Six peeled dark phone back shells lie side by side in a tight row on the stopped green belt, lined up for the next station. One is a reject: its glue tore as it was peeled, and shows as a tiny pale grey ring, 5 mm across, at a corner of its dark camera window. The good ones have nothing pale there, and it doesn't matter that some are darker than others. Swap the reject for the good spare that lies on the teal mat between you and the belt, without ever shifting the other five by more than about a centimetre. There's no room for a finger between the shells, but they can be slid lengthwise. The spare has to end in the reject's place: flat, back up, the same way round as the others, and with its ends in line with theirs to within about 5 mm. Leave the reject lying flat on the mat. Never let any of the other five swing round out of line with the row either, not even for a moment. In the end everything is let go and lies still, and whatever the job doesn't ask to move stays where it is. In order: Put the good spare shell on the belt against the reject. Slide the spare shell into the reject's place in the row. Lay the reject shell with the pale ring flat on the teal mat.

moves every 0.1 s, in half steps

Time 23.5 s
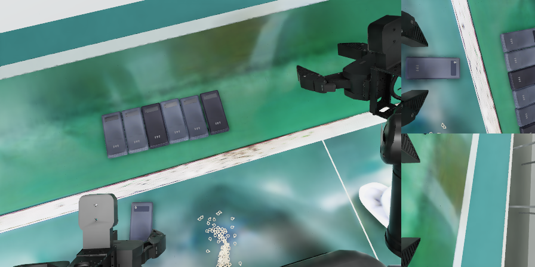C569 R559657356458560568586502552108e588647238 L466669259499595531600500504069e384594209

hold
hold
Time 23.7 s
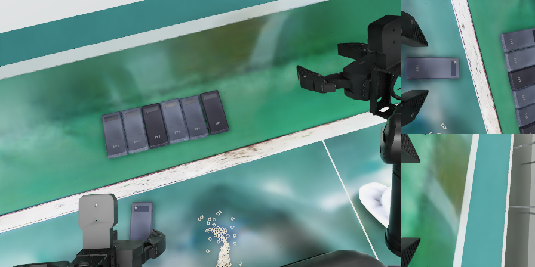C569 R559657356458560568586502552108e588647238 L466669259499595531600500503069e384594209

hold
hold
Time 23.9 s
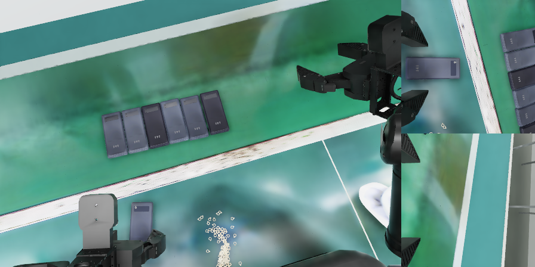C569 R559657356458560568586502552108e588647238 L466669259499595531600500503069e384594209

hold
hold
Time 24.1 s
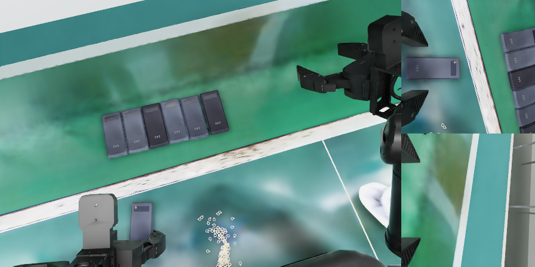C569 R559657356458560568586502552108e588647238 L466669259499595531600500503069e384594209

hold
hold
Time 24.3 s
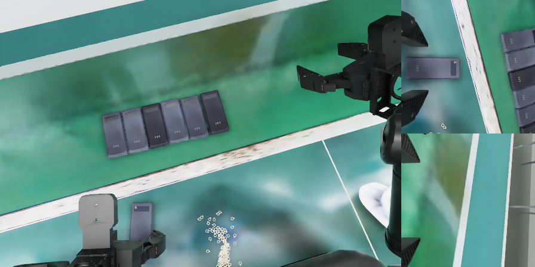C569 R559657356458560568586502552108e588647238 L466669259499595531600500503069e384594209

hold
hold
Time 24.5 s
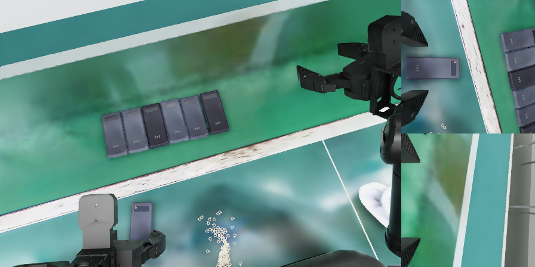C569 R559657356458560568586502552108e588647238 L466669259499595531600500503069e384594209

done
